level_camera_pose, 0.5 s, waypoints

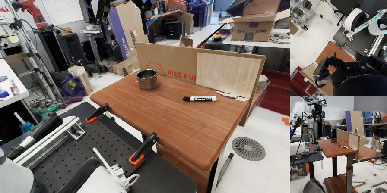R -44 59 317, 7 96 -27, -99 10 8, 76. Camera 361, -7 54 84, 99 13 0
R489515329507596473401510508076

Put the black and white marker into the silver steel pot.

R506532347522594473409510460071
